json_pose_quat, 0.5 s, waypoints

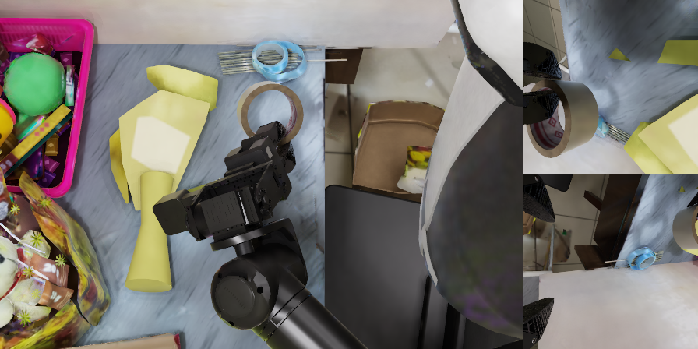R 23 -292 103, 69 -38 -62, 10 -80 59, 92. L 259 -143 85, -10 -72 -69, 55 -61 56, 12. Camera 203 253 967, 8 -35 -93, -98 -22 0
{"right": {"position": [0.023, -0.292, 0.103], "rotation": [0.274, 0.886, 0.161, 0.339], "gripper": 0.092}, "left": {"position": [0.259, -0.143, 0.085], "rotation": [0.363, 0.884, 0.248, -0.160], "gripper": 0.012}}

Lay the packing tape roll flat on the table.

{"right": {"rotation": [0.274, 0.886, 0.160, 0.339]}, "left": {"position": [0.241, -0.156, 0.071], "rotation": [0.209, 0.896, 0.325, -0.219], "gripper": 0.000}}
